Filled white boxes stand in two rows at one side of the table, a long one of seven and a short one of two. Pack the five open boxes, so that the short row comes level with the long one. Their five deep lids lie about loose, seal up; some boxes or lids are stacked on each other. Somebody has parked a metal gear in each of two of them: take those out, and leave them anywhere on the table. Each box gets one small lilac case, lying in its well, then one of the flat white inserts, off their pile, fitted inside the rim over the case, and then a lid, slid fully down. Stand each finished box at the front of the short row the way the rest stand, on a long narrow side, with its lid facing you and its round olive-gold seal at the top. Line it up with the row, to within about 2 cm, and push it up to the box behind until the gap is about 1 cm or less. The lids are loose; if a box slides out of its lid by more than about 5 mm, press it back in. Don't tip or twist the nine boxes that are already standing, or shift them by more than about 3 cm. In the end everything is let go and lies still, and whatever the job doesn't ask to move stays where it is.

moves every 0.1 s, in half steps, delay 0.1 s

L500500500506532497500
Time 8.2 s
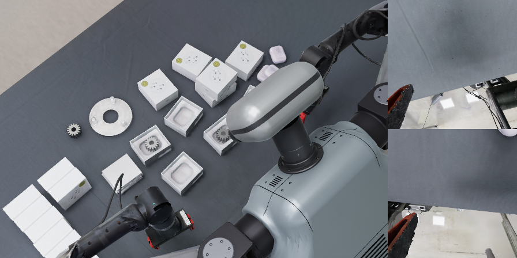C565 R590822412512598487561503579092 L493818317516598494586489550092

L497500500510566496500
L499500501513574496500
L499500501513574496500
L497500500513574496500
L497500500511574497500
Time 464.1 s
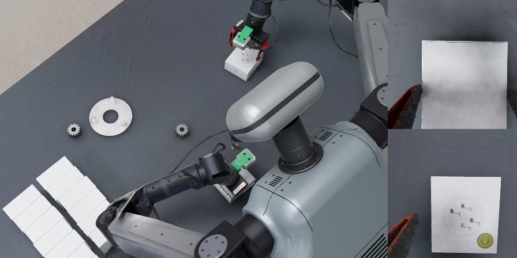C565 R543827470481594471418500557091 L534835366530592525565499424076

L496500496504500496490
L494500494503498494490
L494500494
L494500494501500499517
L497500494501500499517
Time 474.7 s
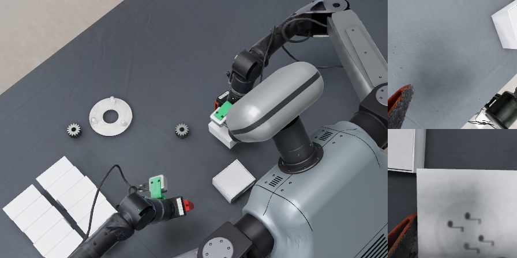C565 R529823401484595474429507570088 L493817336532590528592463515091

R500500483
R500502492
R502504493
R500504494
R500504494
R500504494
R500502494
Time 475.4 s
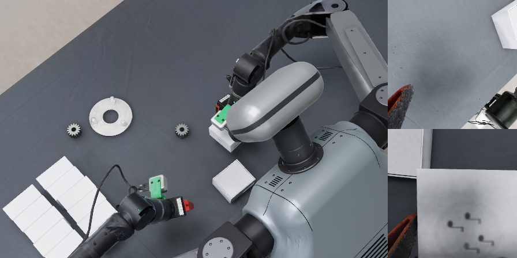C565 R529823399484595473428507569088 L493817336532590528592463515091

hold
hold
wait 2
R502500487501502501490
R508502453499506504490
R517500411491508508490
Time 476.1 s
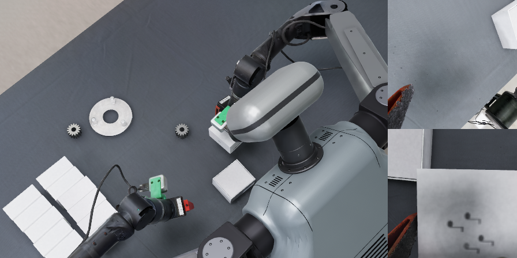C565 R529823396481595475431506572088 L493817336532590528592463515091

R523496386484508510490
R524490387484506510490
R519490420487504507490
R513494459494498503490
R503500489
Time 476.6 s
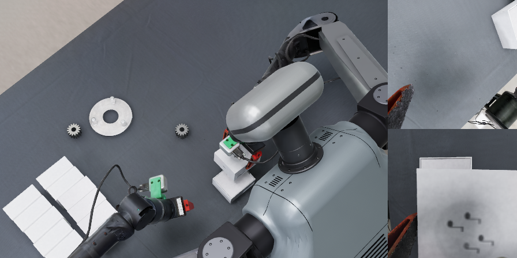C565 R534821375473590466435509575088 L493817336532590528592463515091

hold
hold
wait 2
R500508494
R499522479
R499524470
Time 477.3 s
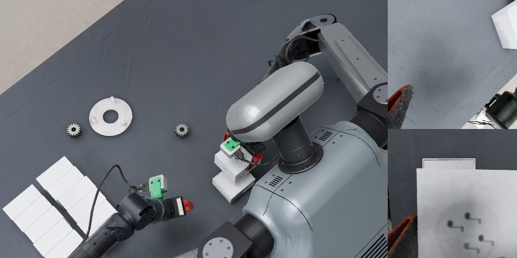C565 R533822375473591468435507575088 L493817336532590528592463515091

R502516473
R500506489
hold
hold
hold
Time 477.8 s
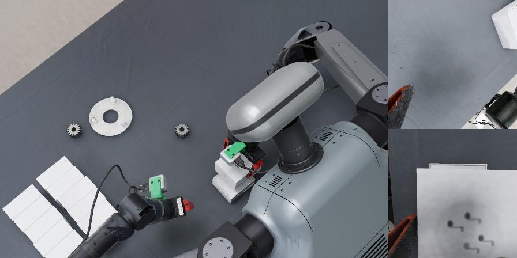C565 R534824371473590467434508575088 L493817336532590528592463515091

R497504497
R496508490
R496512484
R497512483
R497512483
R496512484
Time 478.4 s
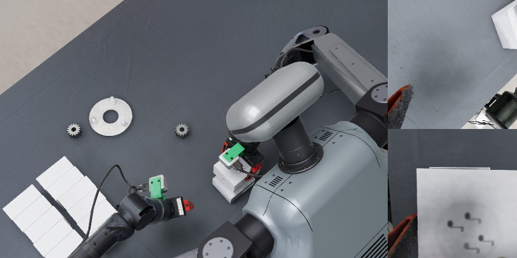C565 R533827369473591467434508575088 L493817336532590528592463515091

R497508489
R499502487
R499500487
R499500490
R500500489
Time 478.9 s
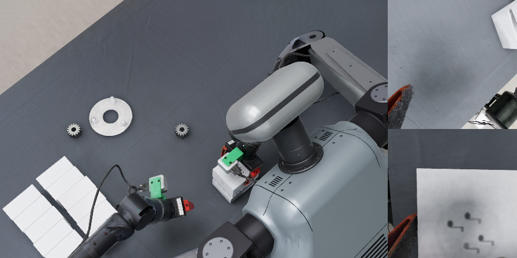C565 R532827366474591467434508575088 L493817336532590528592463515091

R500500489
R500500489
R502500487
R502500487
R502500487
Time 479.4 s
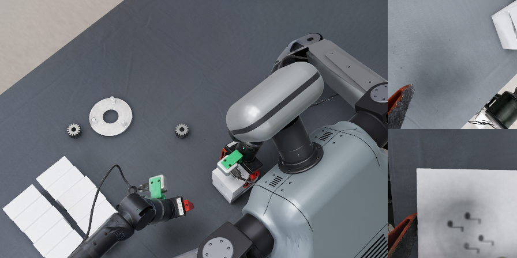C565 R532828365473591468435508575088 L493817336532590528592463515091

R502500490
R502500493
R500502497
R501504499
R501506499
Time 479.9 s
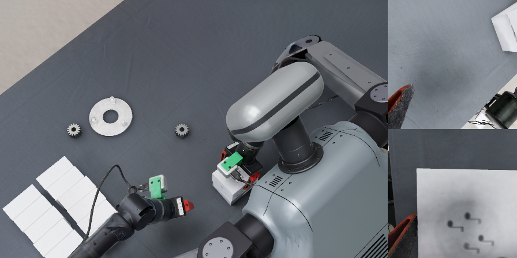C565 R532828364474591467435508575088 L493817336532590528592463515091

R503506500
R501506501
R501506501
R501506501
R500506503
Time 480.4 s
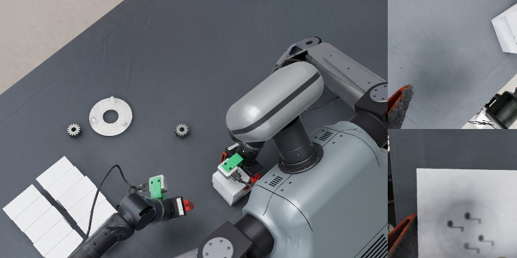C565 R532829363474591467434508575088 L493817336532590528592463515091

R500508503
R500508503
R501506501
R500506503
R500506503
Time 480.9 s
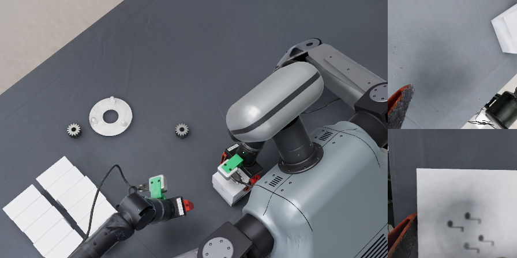C565 R532830363474591467434508575088 L493817336532590528592463515091

R500504503
hold
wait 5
R500506500506500503490
R500512500510500504490
R503514494513500504490
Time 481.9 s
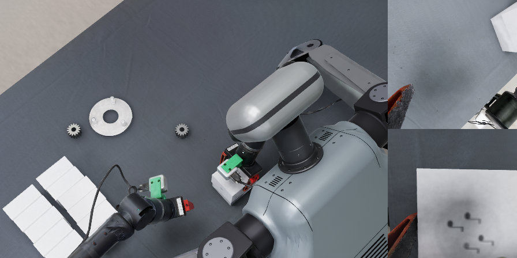C565 R532832365472591471435504576088 L493817336532590528592463515091

R504512490510500504490
R504506487
R504506487
R503506492
R502508493
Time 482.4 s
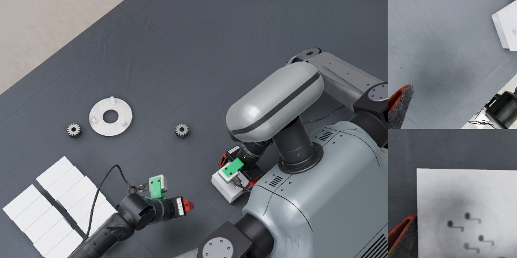C565 R532835364470592475435499576088 L493817336532590528592463515091

R503508494
R501510496501500499490
R501508499
R501506496
R500504497
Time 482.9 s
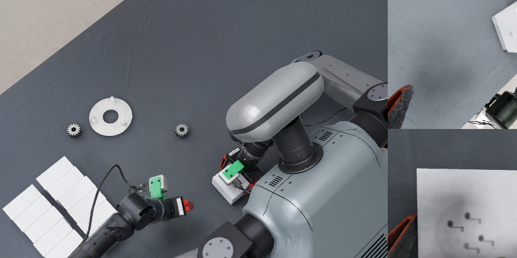C565 R532837364470592475435499576088 L493817336532590528592463515092

R500506497
R500506497501498499490
R500506497
R500504497
R500504497
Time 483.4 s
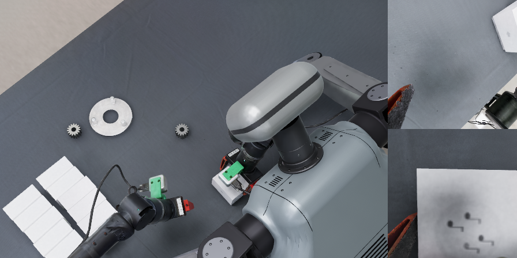C565 R532838364471593476434499575088 L493817336532590528592463515092

R500504497
R500504497500500497490
R500504497501500496490
R499504496
R497504497503500497490
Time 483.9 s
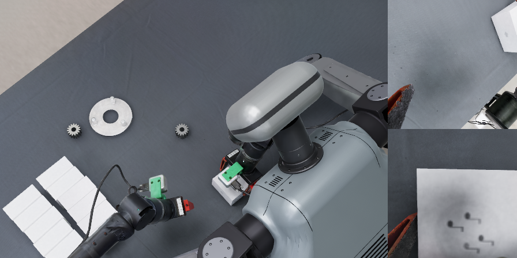C565 R532839364472593477434499575088 L493817336532590528592463515092

R500504497
R500504497
hold
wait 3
R501498496503484503490
R503496494506470506490
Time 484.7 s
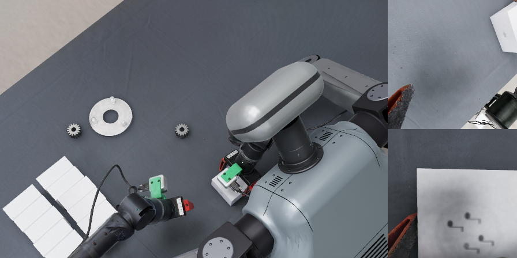C565 R532840363473593477431498572088 L493817336532590528592463515092

R506492497508464509490
R506490500510466513490
R507488499511466517490
R511490500512468519490
R514490500512470519490
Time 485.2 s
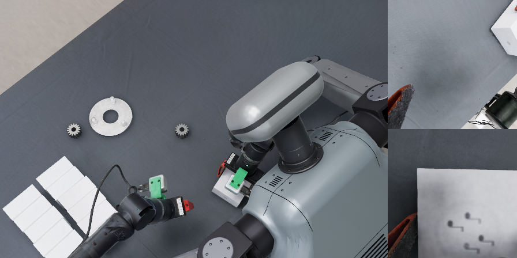C565 R533838361470592476413484547088 L493817336532590528592463515092

R516492502511470520490
R517492503510472521490
R518492504508474523490
R520494506507474524490
R523496506507474524490
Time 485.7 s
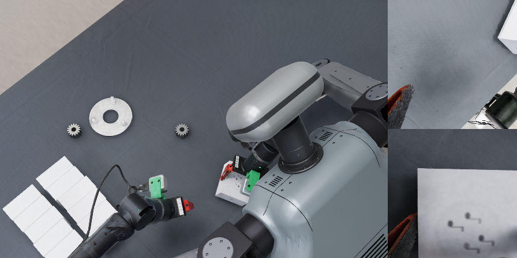C565 R535836360458587473410462520088 L493817336532590528592463515092

R524498510505476523490
R524498510504480521490
R521500513503486514490
R520500512501488513490
R517498512501488516490
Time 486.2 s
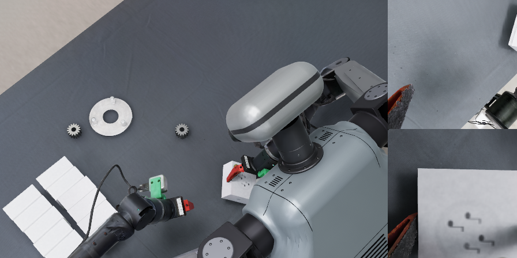C565 R538835361448579466416445502088 L493817336532590528592463515092

R517500512501488516490
R514500511501492510490
R514500511501494510490
R511498509501492510490
R511498509501492510490
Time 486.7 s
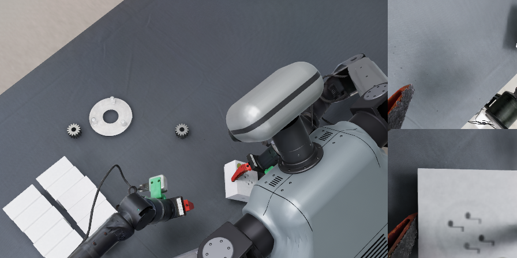C565 R541834361442572461423436495088 L493817336532590528592463515092

R508498509500492508490
R508500509500492508490
R507500510500494508490
R506500509
R506500509501496504490
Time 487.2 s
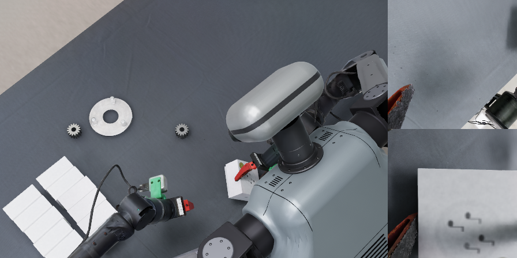C565 R542833362440567457429430491088 L493817336532590528592463515092

R504498507500494508490
R506500509500494508490
R508500509500494508490
R507500510500494508490
R507500510500494506490
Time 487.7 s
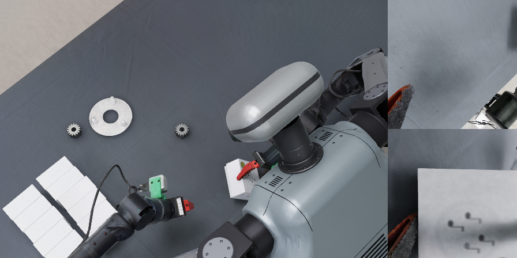C565 R543833363437562453435425487088 L493817336532590528592463515092

R507500510500494506490
R506500509
R503502509
R501500504
hold
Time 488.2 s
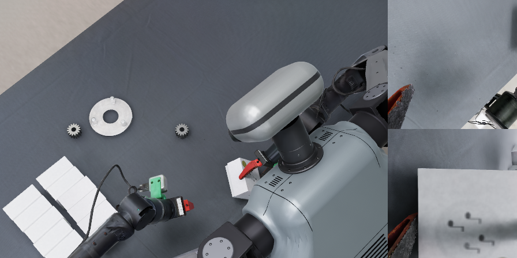C565 R544833363437560450438423486088 L493817336532590528592463515092

hold
hold
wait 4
L506502509500502497500
L521508533499502490500
L542516566496504482500
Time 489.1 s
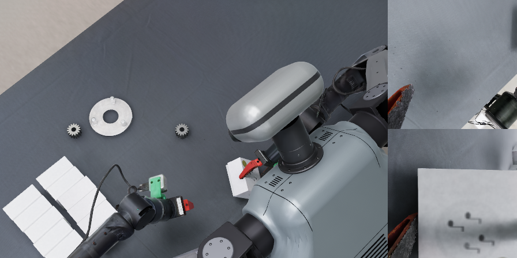C565 R544833364437560451438423486088 L493817338534590528591461515092

L571520596492508474500
L598520612490510470500
L620514617491510467500
L633506611489510469500
L630500596488510473500
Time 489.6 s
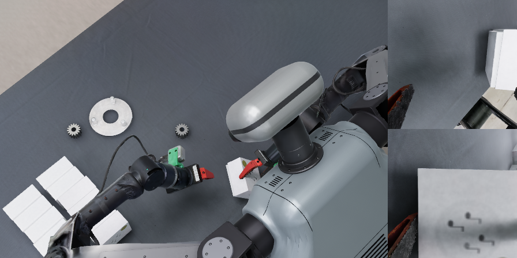C565 R544833364437560451438423486088 L513821363555581519580442516092

L614496574490510479500
L579496543495508486500
L538498516499504493500
L511500503
hold
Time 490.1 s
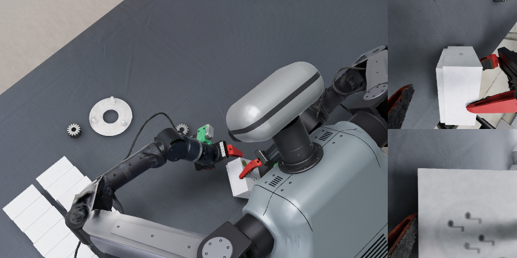C565 R544833364437560451438423486088 L529820373564576513575435514092

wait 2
L518524504
L551562509
L565572506
L547538502
L514506503
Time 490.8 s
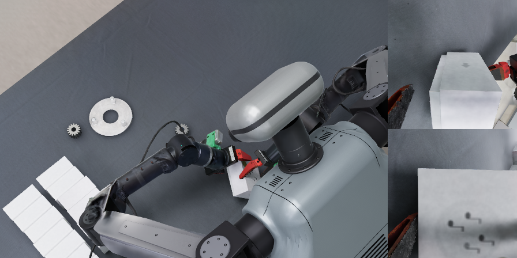C565 R544833364437560451438423486088 L539830373565575512573434515092

L496500504
L496502501
L496502501
L496502501
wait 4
L500500500500500500460
L500500500500500500460
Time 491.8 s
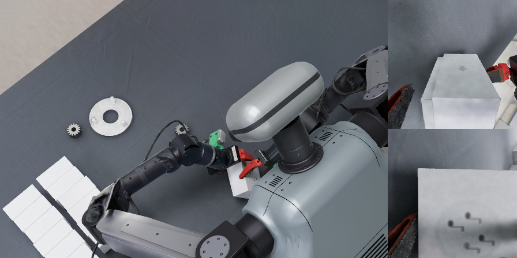C565 R544833364437560451438423486088 L538830374565575513574434515078

L500500500500500500460
L500500500500500500460
L503498500500500500460
L503498500500500500460
L503498500500500500460
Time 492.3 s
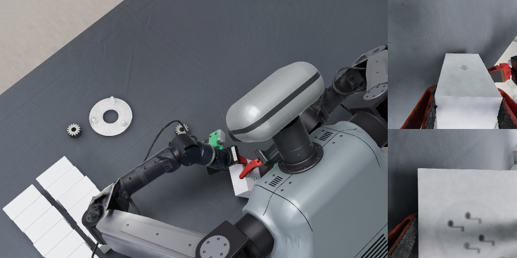C565 R544834364437561451437423486088 L538831374564576513574435515046

L500498500500500500460
hold
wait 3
R500500500499500501514
R500500500499500501506
R499498499499500501505
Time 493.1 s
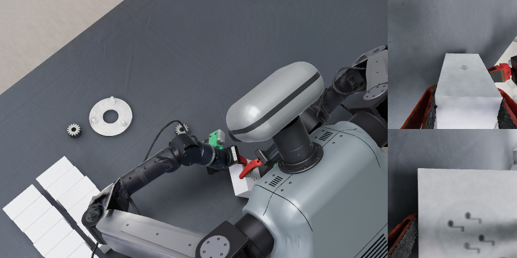C565 R544833364437560450438423486091 L538830374564576513574435515046

hold
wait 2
R507494507
R515486513
R517486514
R518484516
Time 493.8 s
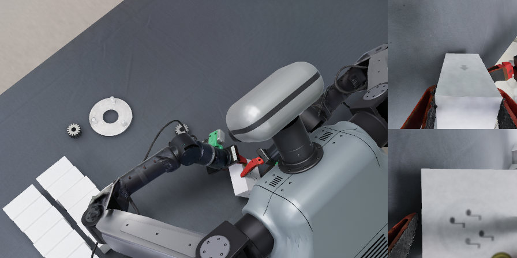C565 R546832365437560451438423487091 L538830374564576513574435515046

R518482519
R517484517
R514486517 L493492498
R513486513 L483484497
R511486511 L479478495
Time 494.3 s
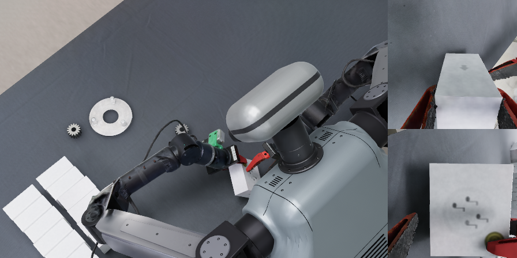C565 R549829368437560451437423486091 L536830374564576513575435515046

R510488510 L480478497
R510488510 L484480496
R508488509 L487482496
R507490507 L490486496
R506490506 L492486497
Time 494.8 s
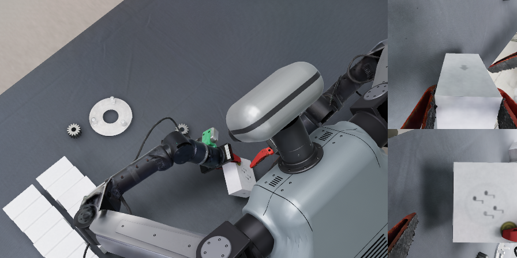C565 R552827370437560451437423486091 L532826373563576513575436516046

R506490506 L492484497
R506490506 L492484497
R506492506 L492486497
R504492504 L494488497
R504492504 L493488498
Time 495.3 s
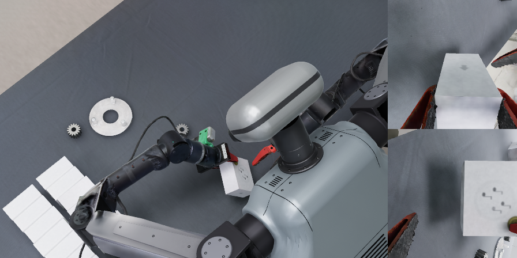C565 R553826371437560451437423486091 L530824373563576513575436516046

R503492503 L496488499
R503492503 L496490499
R503492503 L497490497
R501492501 L497490497
R501494501 L496490499
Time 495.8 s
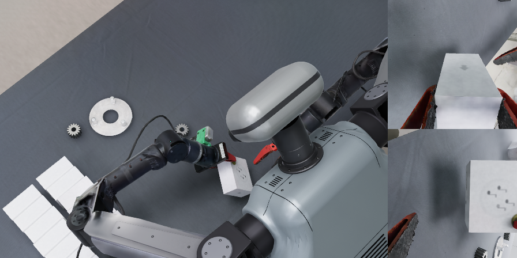C565 R554825372437560451437423486091 L529822373563576513575435516046

R501494501 L497492500
R501494501 L497492500
R501492501 L499492499
R501492501 L499492499
R501494501 L499492499
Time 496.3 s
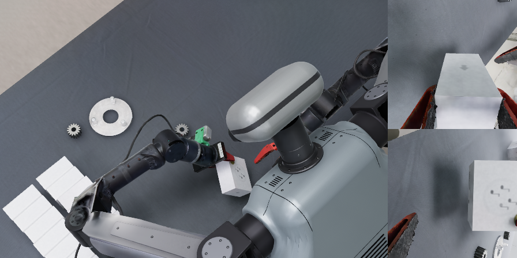C565 R554825372437560451437423486091 L528821372563576513575436516046

R501494501 L499490499
R501494501 L497490500
R501494501 L499492499
R501494501 L497492497
R501492501 L497492497
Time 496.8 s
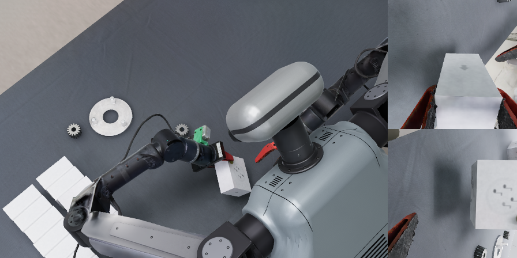C565 R555824373437560451437423486091 L527820372563576513575435516046

R500494500 L499492499
R500494500 L501494499
R500496500 L503496500
R500496500 L503496500
L503496500
hold
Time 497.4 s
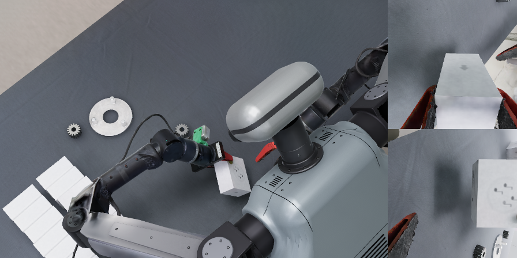C565 R555824373437560451437423486091 L527820372563576513575435515046

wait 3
L490500493503504503490
L464502477508512511490
L427506457514520523490
L396508439518528533490
L382506428519532540490
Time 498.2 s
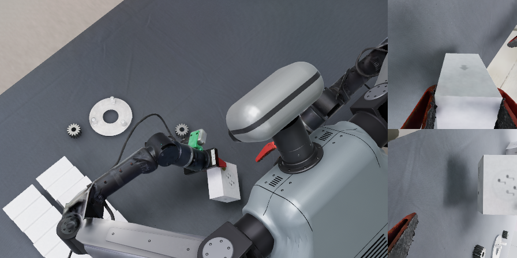C565 R555824373437560451438423486091 L516820365556582511583444496046

L384502424516532540490
L396498425514530534490
L416496437510524527490
L444496457505514520490
L472498483501504510490
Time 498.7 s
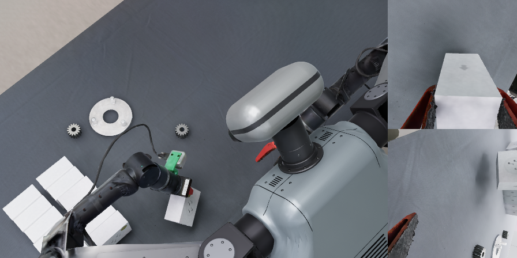C565 R555824373437560451438423486091 L495819349536593510590469469046

L492502497
L494502500
L494502500
L496502501
L496502501
L496502501
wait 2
L492504494501504504490
L473510478503512511490
L454516456503520517490
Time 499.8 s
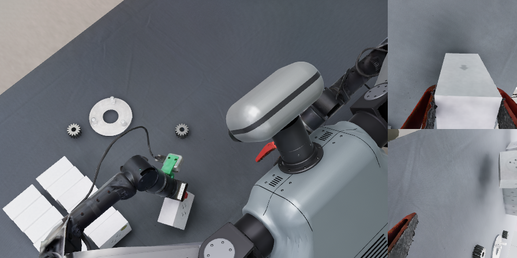C565 R555824373437560451438423486091 L492820348531594510590474464046

L436520431503526523490
L426520416500530528490
L422516406497532531490
L428512406494532528490
L436508412493526524490
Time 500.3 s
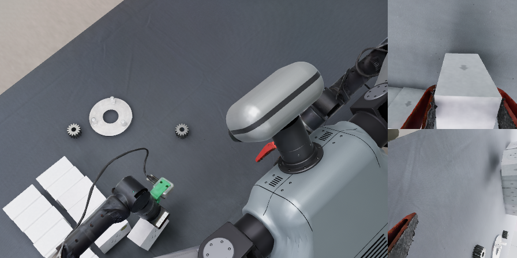C565 R555824373437560451438423486091 L474824329510599504578495437046

L451502427491520520490
L471500450494512511490
L489500477499504504490
L499500493
hold
